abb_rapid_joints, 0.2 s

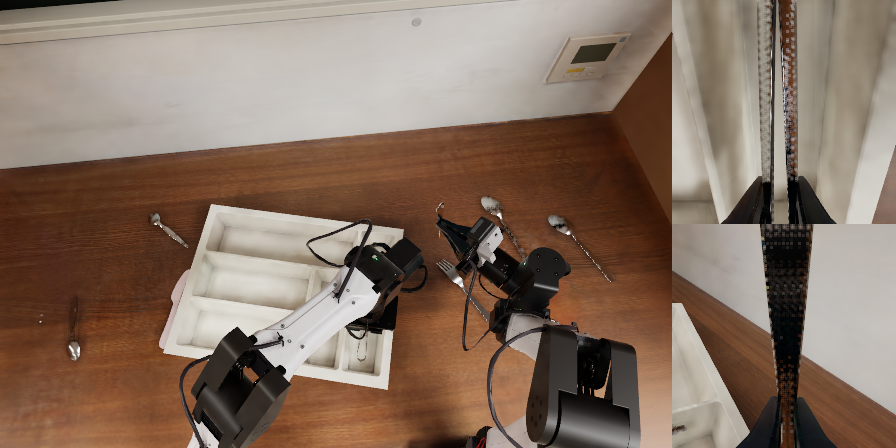R joints -20 97 31 64 -61 -16, 396 -236 193, 76 65 -2, 63 -74 25, 8. L joints -51 127 106 -71 1 -36, 264 -80 70, -5 2 -100, -25 -97 0, 15. Camera 59 -16 917, 45 -3 -89, -10 -99 -2
T_ROB_R: MoveAbsJ [-19.9,97.1,31.4,64.4,-60.5,-16.3], vmax, fine, tool0;
T_ROB_R: g_MoveTo 7.8;
T_ROB_L: MoveAbsJ [-51.4,126.9,106.2,-71.3,1.1,-36.2], vmax, fine, tool0;
T_ROB_L: g_MoveTo 14.7;

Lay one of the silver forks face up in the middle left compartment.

T_ROB_R: g_MoveTo 0.0;
T_ROB_L: MoveAbsJ [-51.4,126.6,102.2,-65.8,-0.8,-35.9], vmax, fine, tool0;
T_ROB_L: g_MoveTo 0.0;
